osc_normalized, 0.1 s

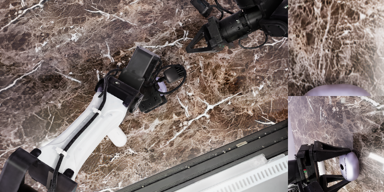R 306 -110 119, 8 81 -57, -2 -57 -82, 0. L 263 1 18, 7 -44 -90, -100 -7 -4, 65. Camera 124 88 753, 17 -7 -98, -38 -93 0

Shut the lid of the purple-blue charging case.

[0.000, 0.000, 0.000, 0.000, 0.000, 0.000, 0.13, 0.002, -0.002, 0.001, -0.002, -0.003, -0.002, -0.73]
